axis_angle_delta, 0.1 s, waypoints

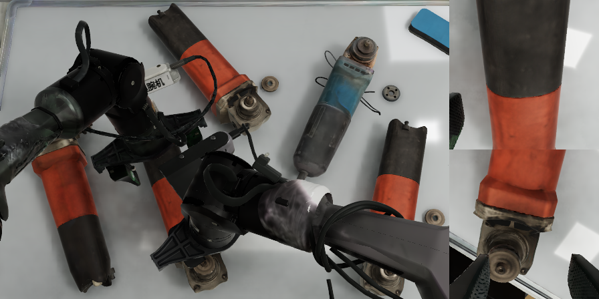R 168 28 150, 2 8 -100, 55 -83 -6, 50. L 290 99 102, -12 -18 -97, 38 -92 12, 87. Camera 3 2 886, 37 1 -93, -1 -100 -1

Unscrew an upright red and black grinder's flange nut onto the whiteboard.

right position: -1.4 0.1 -0.1; rotation: -0.33 -0.26 -0.91 3.4; gripper: 5.0
left position: -0.6 0.1 -0.5; rotation: 0.30 0.90 -0.31 1.5; gripper: 8.8
